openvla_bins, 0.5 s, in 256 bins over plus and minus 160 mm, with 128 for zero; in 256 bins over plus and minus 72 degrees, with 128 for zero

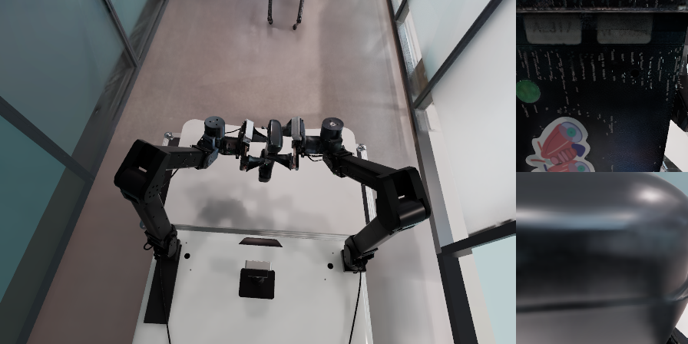R 42 -87 844, -100 -3 8, 7 -88 47, 86. L 33 -70 875, 99 11 5, -7 85 -52, 79. Camera 920, 1 -47 -88

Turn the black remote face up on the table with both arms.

163 130 127 128 133 126 255 115 130 136 128 119 133 112
